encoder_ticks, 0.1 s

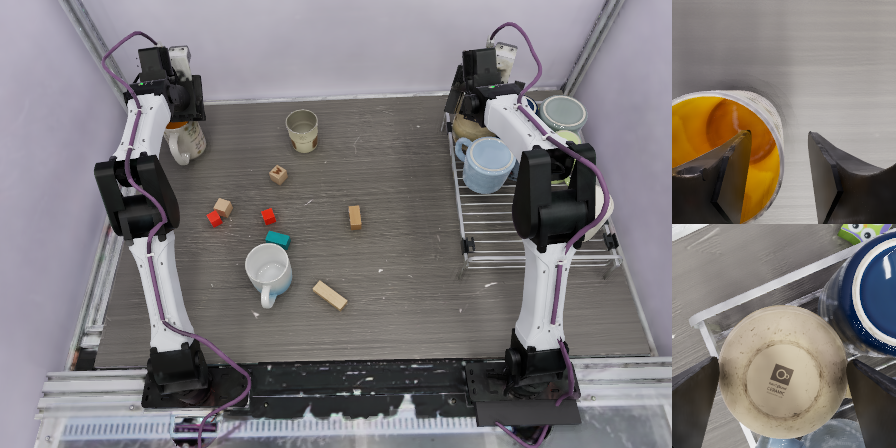R joints 6 124 103 -23 24 21, 565 -295 133, 70 -33 -64, -42 -91 0, 89. L joints 7 140 129 -35 5 4, 612 370 111, 69 -1 -73, 1 -100 2, 42. Camera -178 0 942, 50 3 -87, -1 -100 -5
2119,3458,3217,1783,2322,2291,89,2128,3644,3511,1649,2107,2093,42

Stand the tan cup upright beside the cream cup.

2115,3457,3340,1646,2319,2286,49,2132,3576,3485,1603,2114,2092,42
